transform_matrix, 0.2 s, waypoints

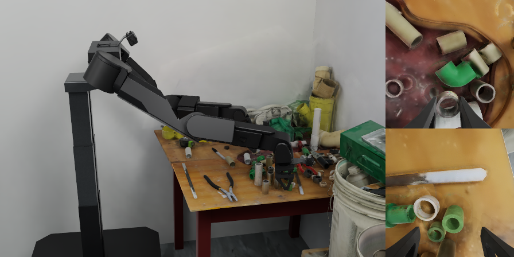R 643 -307 31, 19 9 -98, -33 -93 -15, 63. L 604 1 39, 37 -22 -90, -37 -93 8, 24. Camera 84 -1758 797, 13 93 -34, 99 -14 0
right matrix: 0.925 -0.328 0.191 0.643 -0.348 -0.933 0.086 -0.307 0.151 -0.146 -0.978 0.031; gripper: 0.063
left matrix: 0.855 -0.367 0.365 0.604 -0.302 -0.926 -0.225 0.001 0.421 0.082 -0.903 0.039; gripper: 0.024

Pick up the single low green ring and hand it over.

right matrix: 0.927 -0.327 0.181 0.639 -0.347 -0.934 0.089 -0.301 0.140 -0.145 -0.979 0.022; gripper: 0.062
left matrix: 0.743 -0.422 0.520 0.586 -0.330 -0.906 -0.263 0.023 0.582 0.024 -0.813 0.059; gripper: 0.019
